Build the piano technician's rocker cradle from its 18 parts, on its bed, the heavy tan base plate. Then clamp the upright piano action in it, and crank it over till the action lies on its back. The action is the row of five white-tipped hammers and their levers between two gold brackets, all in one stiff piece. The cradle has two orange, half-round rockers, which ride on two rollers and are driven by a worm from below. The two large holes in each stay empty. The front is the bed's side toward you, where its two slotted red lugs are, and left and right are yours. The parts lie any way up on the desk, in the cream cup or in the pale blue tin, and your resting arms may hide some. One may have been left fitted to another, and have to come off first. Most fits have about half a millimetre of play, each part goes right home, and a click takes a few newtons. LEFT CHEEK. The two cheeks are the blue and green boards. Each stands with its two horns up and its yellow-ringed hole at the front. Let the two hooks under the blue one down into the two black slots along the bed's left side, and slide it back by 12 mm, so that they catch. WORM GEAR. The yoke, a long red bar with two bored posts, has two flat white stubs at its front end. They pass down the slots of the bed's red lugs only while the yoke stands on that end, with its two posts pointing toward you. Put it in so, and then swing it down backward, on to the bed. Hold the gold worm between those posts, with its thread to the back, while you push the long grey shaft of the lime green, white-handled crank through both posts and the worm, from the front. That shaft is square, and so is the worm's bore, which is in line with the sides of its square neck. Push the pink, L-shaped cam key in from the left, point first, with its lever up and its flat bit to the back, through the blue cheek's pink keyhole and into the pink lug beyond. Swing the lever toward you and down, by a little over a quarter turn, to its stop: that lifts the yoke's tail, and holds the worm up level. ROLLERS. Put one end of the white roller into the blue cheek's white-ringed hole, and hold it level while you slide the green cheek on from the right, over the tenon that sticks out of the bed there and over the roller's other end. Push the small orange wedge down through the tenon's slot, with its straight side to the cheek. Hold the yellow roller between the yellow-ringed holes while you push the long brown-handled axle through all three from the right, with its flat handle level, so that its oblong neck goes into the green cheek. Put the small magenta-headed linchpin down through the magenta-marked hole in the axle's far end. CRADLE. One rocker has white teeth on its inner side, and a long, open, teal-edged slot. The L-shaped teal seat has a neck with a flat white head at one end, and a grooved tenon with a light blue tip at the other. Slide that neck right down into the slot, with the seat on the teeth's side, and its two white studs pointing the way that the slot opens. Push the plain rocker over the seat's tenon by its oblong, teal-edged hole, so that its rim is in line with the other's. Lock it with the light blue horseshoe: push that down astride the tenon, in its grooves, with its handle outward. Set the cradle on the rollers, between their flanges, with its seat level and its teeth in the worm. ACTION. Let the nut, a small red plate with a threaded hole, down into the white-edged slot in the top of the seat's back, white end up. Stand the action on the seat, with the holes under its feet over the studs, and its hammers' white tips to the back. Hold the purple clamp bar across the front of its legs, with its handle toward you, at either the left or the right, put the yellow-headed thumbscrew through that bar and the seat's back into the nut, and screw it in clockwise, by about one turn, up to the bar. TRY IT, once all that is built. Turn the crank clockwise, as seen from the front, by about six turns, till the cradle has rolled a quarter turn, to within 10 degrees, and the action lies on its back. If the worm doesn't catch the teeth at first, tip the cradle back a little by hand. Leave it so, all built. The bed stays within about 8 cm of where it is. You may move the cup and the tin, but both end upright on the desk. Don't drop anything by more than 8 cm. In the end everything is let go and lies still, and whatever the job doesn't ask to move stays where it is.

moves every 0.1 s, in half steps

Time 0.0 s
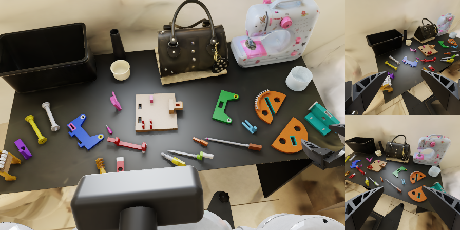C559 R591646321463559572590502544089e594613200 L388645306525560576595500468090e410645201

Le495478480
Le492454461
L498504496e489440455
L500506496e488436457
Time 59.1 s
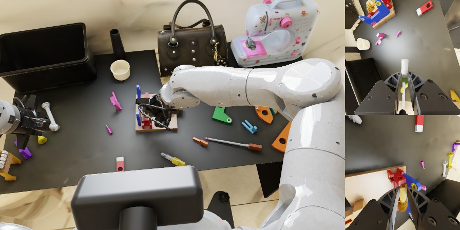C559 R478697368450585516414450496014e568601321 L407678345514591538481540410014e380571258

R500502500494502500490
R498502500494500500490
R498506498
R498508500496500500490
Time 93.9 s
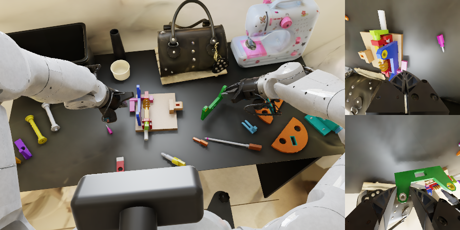C559 R548695391439570537436483425030e598605302 L460696376530588537406534492000e432571309

hold
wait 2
R500504498
R502510498
R502518500
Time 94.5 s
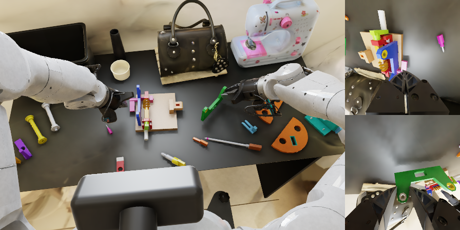C559 R548696390438570537436483425030e598606302 L460696376530588537406534492000e432571309

R502524500
R500524498
R500520498
R500512500
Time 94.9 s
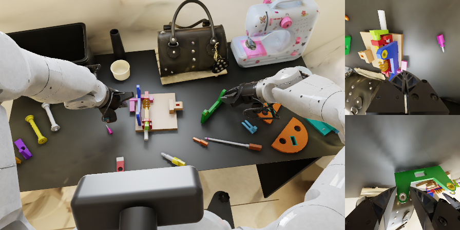C559 R548700390438570537436483425030e597608303 L460696376530588537406534492000e432571309

R500508500
hold
hold
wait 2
R500500502500502502516
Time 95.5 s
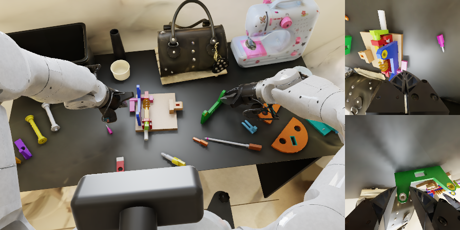C559 R548701390438570537436483425030e596608304 L460696376530588537406534492000e432571309

R500500502500502502516
R500500500500500500513
hold
hold
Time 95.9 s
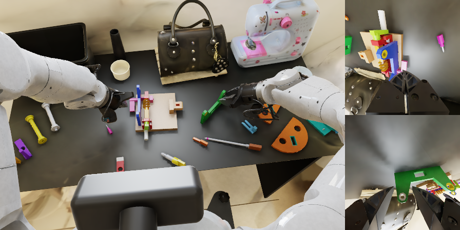C559 R548701390438570537436482426044e597608303 L460696376530588537406534492000e432571309

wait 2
R506494498
R510488495
R523476485
R533466478
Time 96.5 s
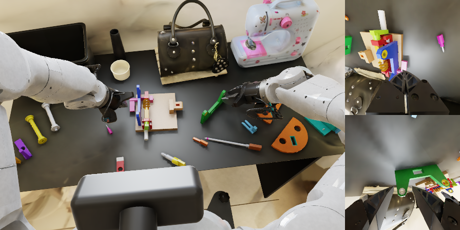C559 R551697389438569537436483425044e599606301 L460696376530588537406534492000e432571309

R533468482
R525476485
R513490489
R506498494
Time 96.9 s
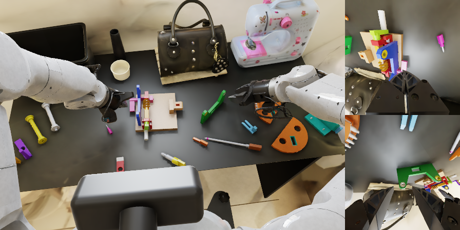C559 R555693387438569537436483425044e603603297 L460696376530588537406534492000e432571309

R502504496
R502504496
R502504496
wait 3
L482502499500498504514
L466504496500494506509
L428506494499486512510
